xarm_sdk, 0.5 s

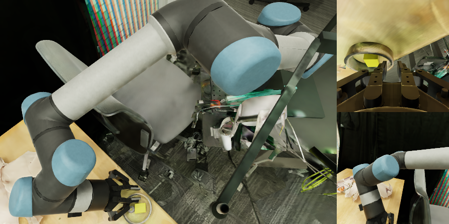R 422 557 13, -66 -15 -74, 18 -98 5, 20. Camera 320 628 689, 3 -46 -89, -100 -7 1
arm.set_servo_cartesian([422.1, 557.1, 13.3, 176.4, 42.2, 7.7])
arm.set_gripper_position(203)

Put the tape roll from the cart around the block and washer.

arm.set_servo_cartesian([423.1, 558.1, 37.6, 176.3, 41.8, 7.6])
arm.set_gripper_position(452)
